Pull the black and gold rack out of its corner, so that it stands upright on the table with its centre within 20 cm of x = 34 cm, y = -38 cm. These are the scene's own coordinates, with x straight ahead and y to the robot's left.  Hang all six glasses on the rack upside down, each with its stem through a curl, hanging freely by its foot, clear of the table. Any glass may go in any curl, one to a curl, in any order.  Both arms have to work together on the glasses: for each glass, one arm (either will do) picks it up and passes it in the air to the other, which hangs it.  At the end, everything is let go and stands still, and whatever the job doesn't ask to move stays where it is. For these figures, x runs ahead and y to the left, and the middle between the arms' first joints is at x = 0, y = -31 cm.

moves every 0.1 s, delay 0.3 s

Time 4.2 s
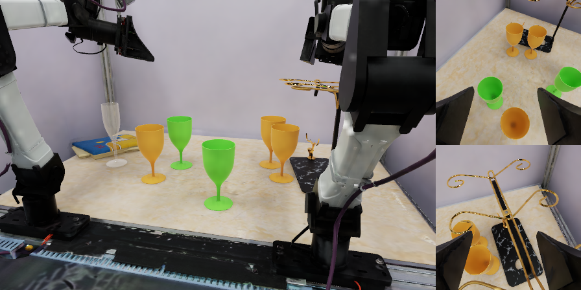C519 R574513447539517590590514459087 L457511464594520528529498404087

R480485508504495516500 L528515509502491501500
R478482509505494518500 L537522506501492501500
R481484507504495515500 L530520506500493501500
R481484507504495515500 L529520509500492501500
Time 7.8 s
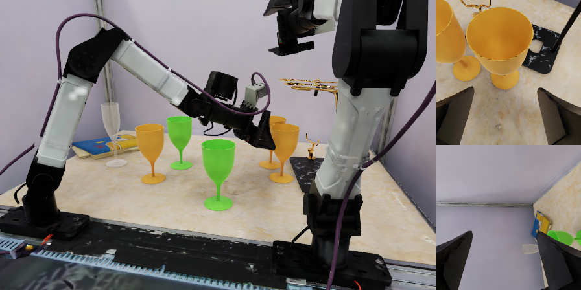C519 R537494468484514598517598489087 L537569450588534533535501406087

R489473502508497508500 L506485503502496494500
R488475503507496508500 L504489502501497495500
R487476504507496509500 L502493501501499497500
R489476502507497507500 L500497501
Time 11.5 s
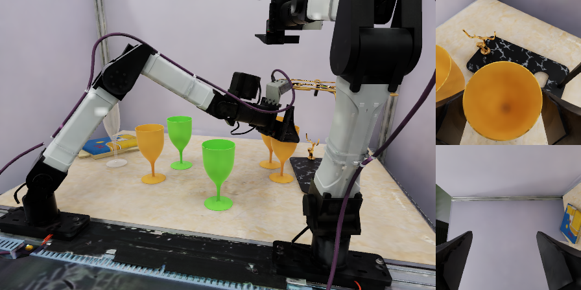C519 R531485470476502597500600498087 L555567458589526538540500408087

L501505502500500501482
L500505502500500501491
L500505501500500501491
L499505501500500501491
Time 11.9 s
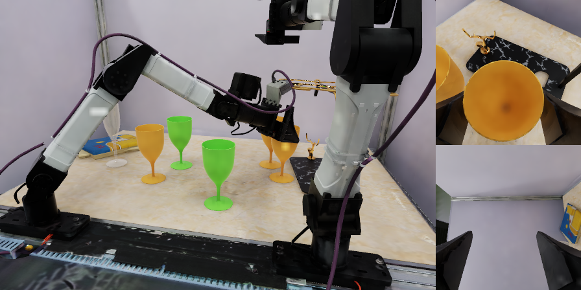C519 R531485470476502597500600498087 L555567458588527538540500408082

L499505501
L497499500
L495492499
L483484494498498497490
L472477489497497494490
L468475488496497493490
L463469486495494489490
L463463488494492483490
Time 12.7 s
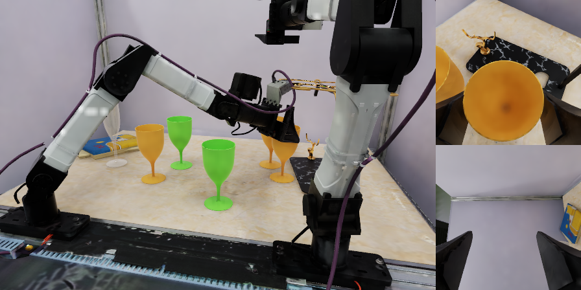C519 R531485470476502597500600498087 L554567458589526538540500408082

L459458487493491479490
L459450491492489476490
L462441497492486474490
L469437502493486475490
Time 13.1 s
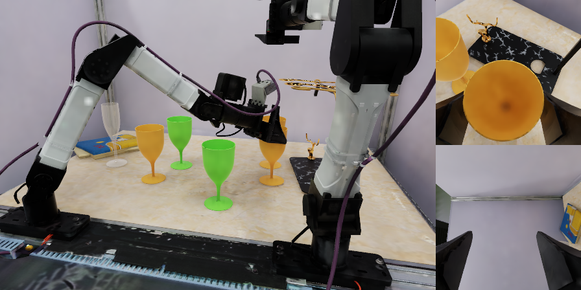C519 R531485470476502597500600498087 L543567453588526539542494409082

L470431506493485474490
L469430508492484473490
L470440508492486477490
L469442508491485477490
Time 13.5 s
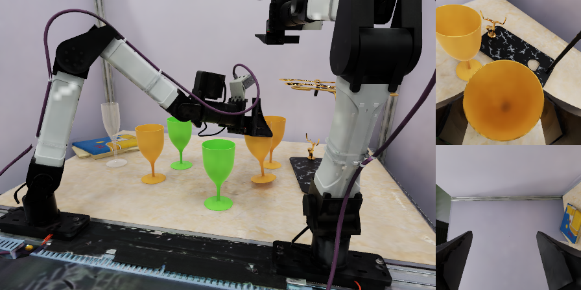C519 R531485470476502597500600498087 L532560451587519546549481415082

L468442509490485477490
L470450507491486479490
L468448508490485478490
L466449508489484478490
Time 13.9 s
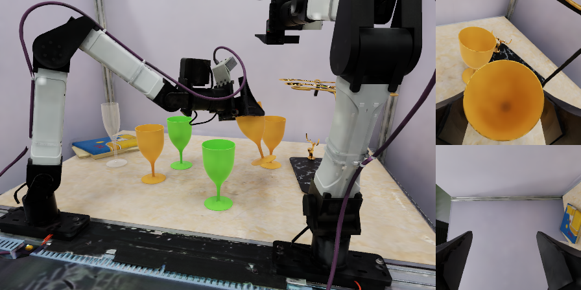C519 R531485470476502597500600498087 L525548454583510555555467423082

L470460506490487481490
L468459507489486480490
L466461508487485479490
L463461508485484477490
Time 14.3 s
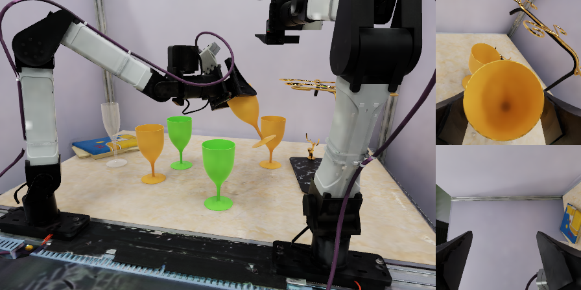C519 R531485470476502597500600498087 L519536456577502564557452433082

L461458508485483475490
L461458508485483473490
L463461508485483473490
R504501499 L465464509484483473490
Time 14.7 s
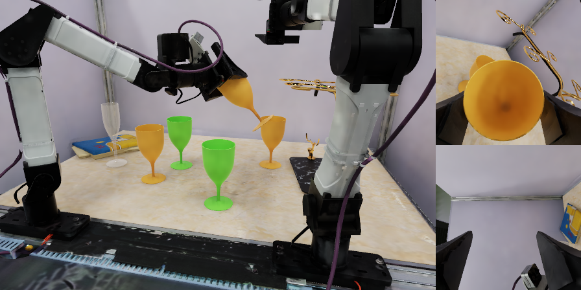C519 R531485470476502597500600498087 L512526459569498573555437446082

R508503498 L465464509485483472490
R518508495501499501500 L466460508485483471490
R528513492 L465454508487483470490
R527520491 L465450507487482469490
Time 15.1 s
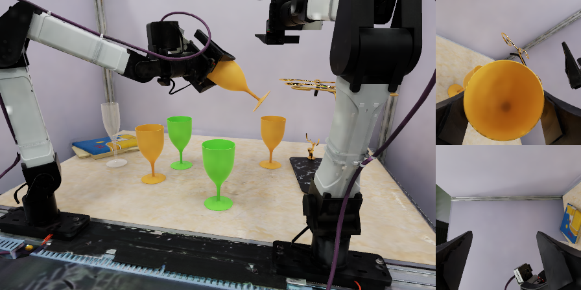C519 R531485470476502597500600498087 L504519462557496582548420463082

R518520488502497501500 L464451507488482469490
R497513489504496501500 L466457505488484471490
R486508492504496500500 L469464503490486474490
R482504495504498500500 L472470501491488478490
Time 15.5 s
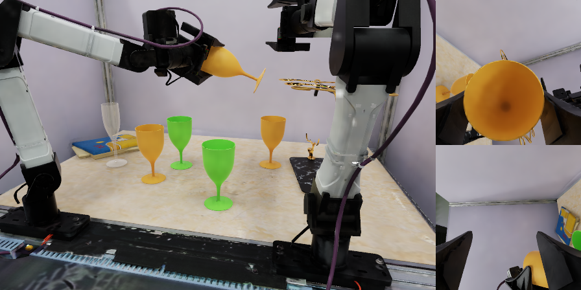C519 R539491471478504598500600495087 L498511465543497590534408481082

R483502496504499500500 L476475500493491482490
R485503496503500500500 L479477499495493485490
R490503497503501501500 L481478498497494487490
R492502498503502501500 L482478497498494488490
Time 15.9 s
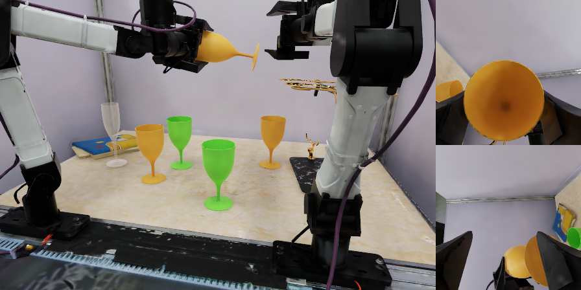C519 R537496470475504597500600496087 L492504467532499595517402494082

R492502498502502500500 L482477498498494489490
R491503498 L483477497499495489490
R491504498 L483477497499495489490
R493504498 L484480497499496490490
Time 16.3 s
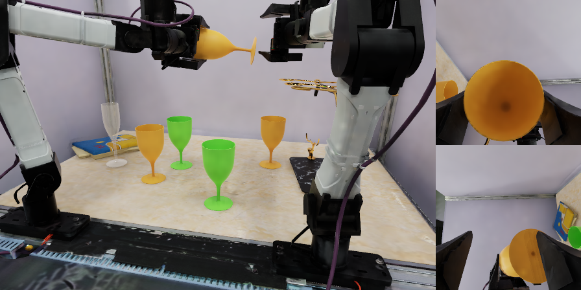C519 R534497471474503597500600497087 L490503468528502596511401499082

R496504498 L485481496500496491490
R499504498 L486481496500497492490
R500504498 L487481496501497493490
R499504498 L487481496501497493490
